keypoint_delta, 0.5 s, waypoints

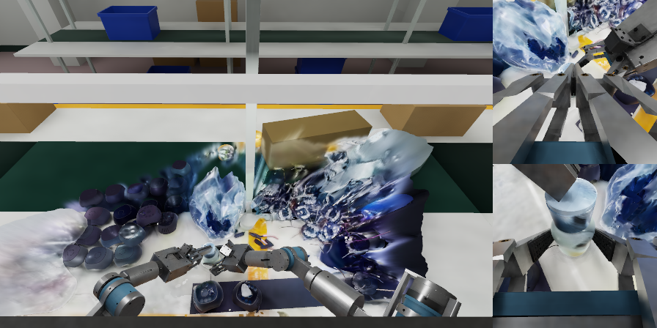R -132 891 394, -63 70 34, 47 0 88, 67. L -136 807 381, 49 67 56, 75 0 -66, 0. Base. Camera 933, 0 70 71, 100 0 0

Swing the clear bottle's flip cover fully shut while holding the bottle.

R498498500493500484509499515 L500495501500499500500499500 B500500500
